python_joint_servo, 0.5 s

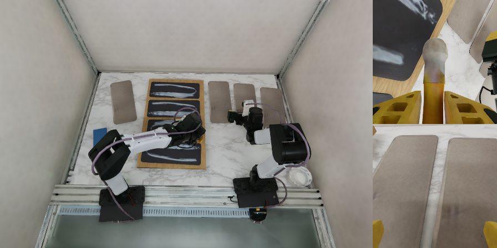R joints 0 89 21 39 -5 2, 375 -301 63, 87 6 -48, 3 -100 -7, 93. L joints -57 97 60 -11 -3 -88, 242 -70 108, 40 -54 -74, 36 -65 67, 20. Camera -195 44 979, 49 -5 -87, -8 -100 1
right.servo_j([0.006, 1.551, 0.358, 0.683, -0.079, 0.033])
right.gripper.move(0.093)
left.servo_j([-0.995, 1.690, 1.050, -0.196, -0.057, -1.532])
left.gripper.move(0.020)

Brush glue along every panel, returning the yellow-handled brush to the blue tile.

left.servo_j([-0.981, 1.687, 0.970, -0.134, -0.044, -1.515])
left.gripper.move(0.000)
